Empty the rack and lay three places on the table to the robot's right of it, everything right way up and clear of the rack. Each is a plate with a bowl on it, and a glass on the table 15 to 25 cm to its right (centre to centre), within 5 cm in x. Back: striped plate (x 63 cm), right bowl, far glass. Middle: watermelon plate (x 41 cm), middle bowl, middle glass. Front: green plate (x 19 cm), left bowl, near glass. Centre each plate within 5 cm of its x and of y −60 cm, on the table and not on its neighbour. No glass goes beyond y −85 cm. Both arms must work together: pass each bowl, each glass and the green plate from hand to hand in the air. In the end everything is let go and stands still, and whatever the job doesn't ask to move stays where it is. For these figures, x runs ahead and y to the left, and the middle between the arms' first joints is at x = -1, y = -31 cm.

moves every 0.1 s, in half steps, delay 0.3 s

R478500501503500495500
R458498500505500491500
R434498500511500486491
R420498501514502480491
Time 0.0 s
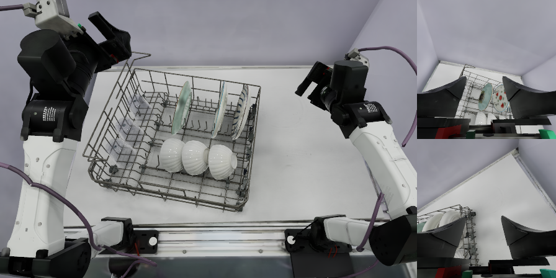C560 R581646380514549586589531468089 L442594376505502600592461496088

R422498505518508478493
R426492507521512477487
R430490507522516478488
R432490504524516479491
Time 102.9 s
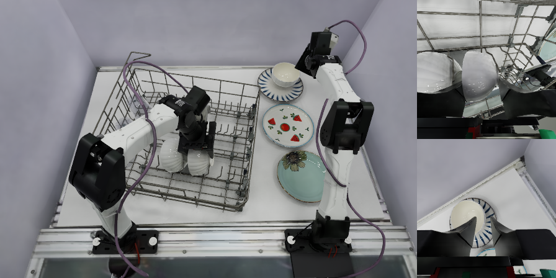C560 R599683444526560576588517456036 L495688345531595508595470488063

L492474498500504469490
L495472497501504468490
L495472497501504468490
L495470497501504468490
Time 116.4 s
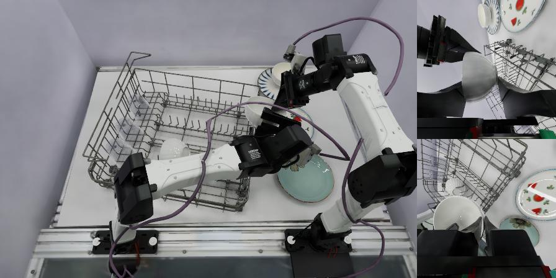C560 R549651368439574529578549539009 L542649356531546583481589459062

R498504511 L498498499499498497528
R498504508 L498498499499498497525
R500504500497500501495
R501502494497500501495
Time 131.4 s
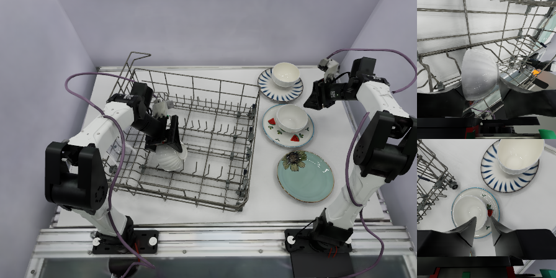C560 R592683400444564553578520559036 L470686349554584505584447489065

L502466501498506468490
L500462500498504468490
L502458501499504467490
L501452503499504467490
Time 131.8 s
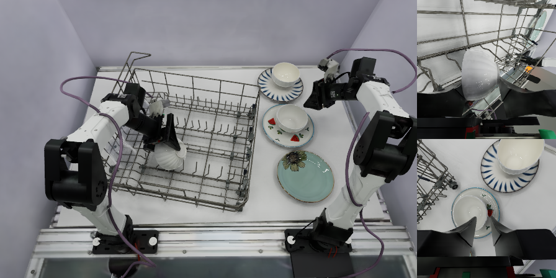C560 R592683400444564553578520559036 L469686349562578503578438490065

L501450503500504465490
L502454504500504472490
L503452502502502473490
L503450502500502472490
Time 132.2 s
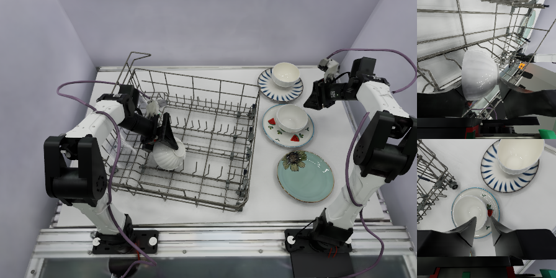C560 R592683400444564553578520559036 L468684350570571502571430491065

L502450504500502472490
L501448505500502477490
L502448504501502482490
L504446500502500485490
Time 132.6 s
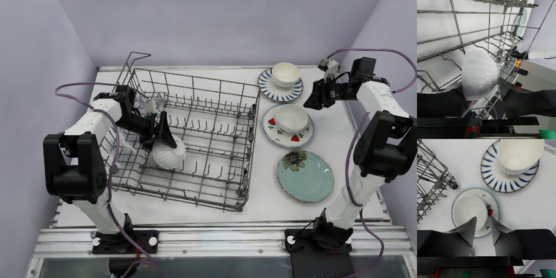C560 R592683400444564553578520559036 L468682350576565501565425491065

L504446498502500485490
L504446498502500485490
L503440499502500485490
L502442501504500486490
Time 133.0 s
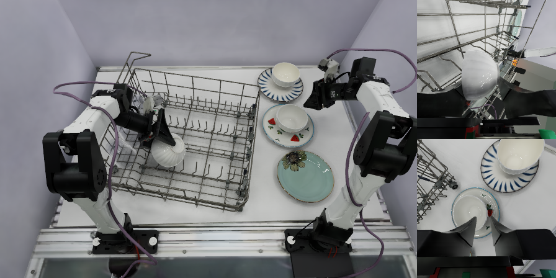C560 R592683400444564553578520559036 L468680350578563500563423491065

L502442501504498486490
L501444498503498488490
L501442498503498488490
L502436501504498486490
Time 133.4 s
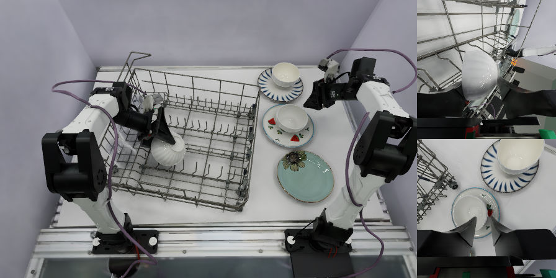C560 R592683400444564553578520559036 L468678350578562499562422491065

L502436501504498486490
L501438498504498486490
L502446497503500488490
L502452497503500488490
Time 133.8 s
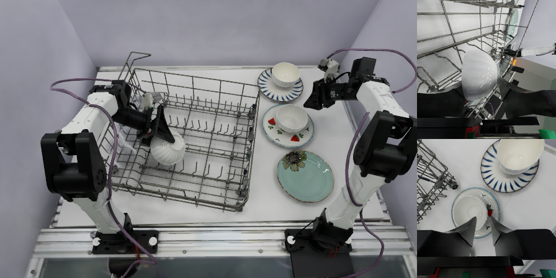C560 R592683400444564553578520559036 L468675350579562499561422491065

L502454497503500488490
L504458498503498488490
L503460499504498489490
L503464499504498489490
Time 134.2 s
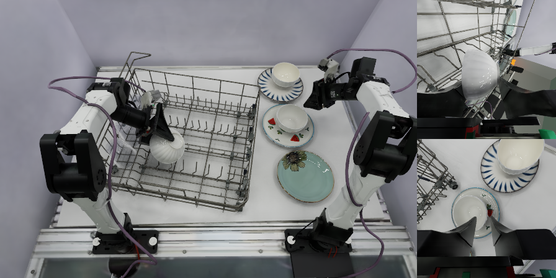C560 R592683400444564553578520559036 L468673350579561499561421492065

L501472498505500491490
L502480497503500495490
L502488497
L501494498
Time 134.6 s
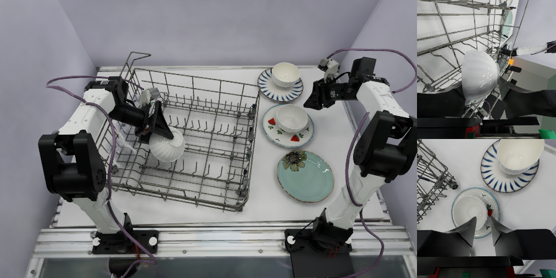C560 R592683400444564553578520559036 L468670351581558500558419492065

hold
hold
hold
hold
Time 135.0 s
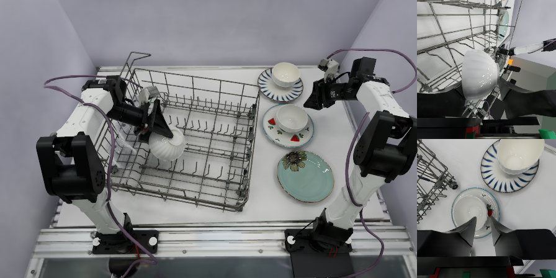C560 R592683400444564553578520559036 L468668350582557500556418491065

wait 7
L501482503502502504490
L505460503504502505490
L516454508515510514490
L528460503522518522490
L542478500528524531490
L545486499532524536490
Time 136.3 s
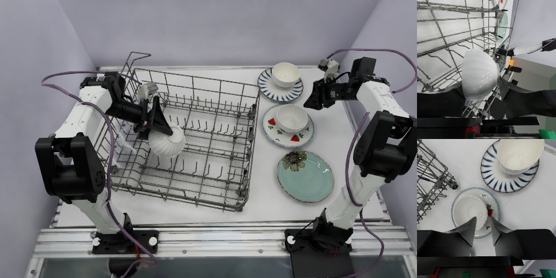C560 R592683400444564553578520559036 L468664352582557503557419487065

L542494504537522536490
L537494513541520536490
L538494523547518538490
L539494528550518537490
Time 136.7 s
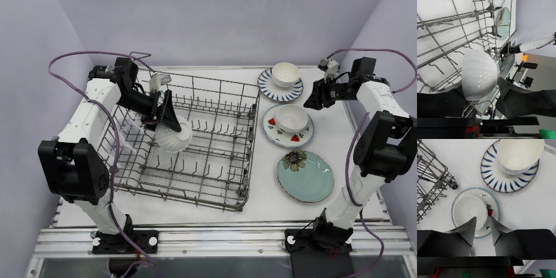C560 R592683400444564553578520559036 L476659352577564500561427469065

L541494529555518537490
L540494531556518536490
L538492534558518535490
L538490537561518534490
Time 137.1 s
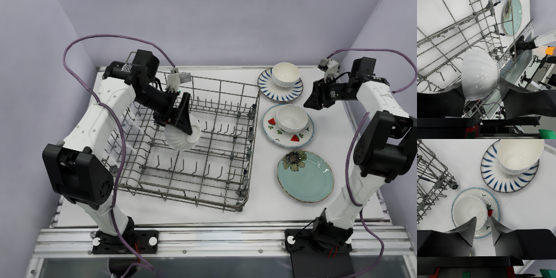C560 R592683400444564553578520559036 L484658352567574503565444449065

L538488541564518533490
L542486543567518533490
L542482546568518531490
L545478550570518530490
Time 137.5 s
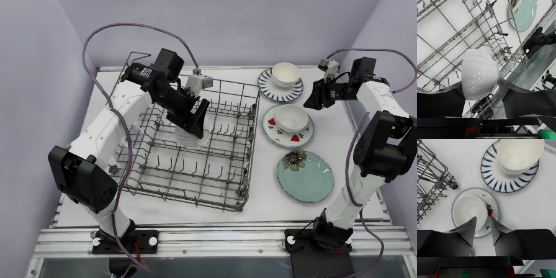C560 R592683400444564553578520559036 L492658351556582509563464431065

L545474553571518529490
L549472555571518529490
L552470557572516527490
L555470556572516527490
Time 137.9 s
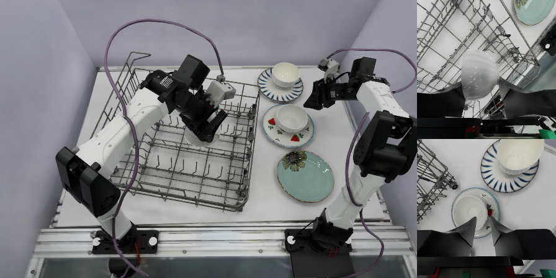C560 R592683400444564553578520559036 L499659351547586520555489417065

L558472558572516527490
L561476558570514528490
R494482499 L563478559570514528490
R490464497497500501500 L566478558571512529490
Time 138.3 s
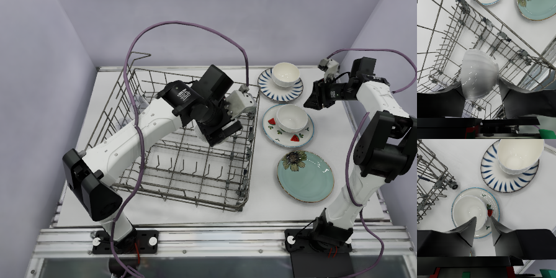C560 R592683400444564553578520559036 L507657351541585534542516411065

R473442486492500502500 L560472555568510527490
R461424476485502505500 L557468553566508523490
R449426465480504507500 L549468550559504519490
R436430455474504508509 L547464549560504517490
